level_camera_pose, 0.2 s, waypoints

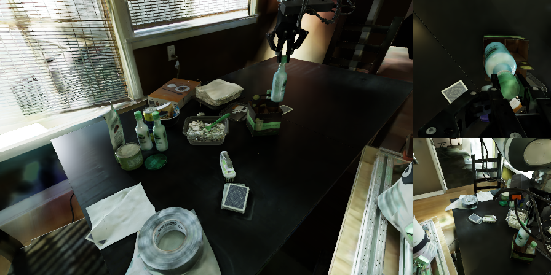R 258 220 750, 2 100 -2, -100 2 -9, 26. Camera 531, -2 59 81, 100 4 0
R565555437502600498400502491026

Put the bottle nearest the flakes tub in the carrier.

R564558439500600500400500493000
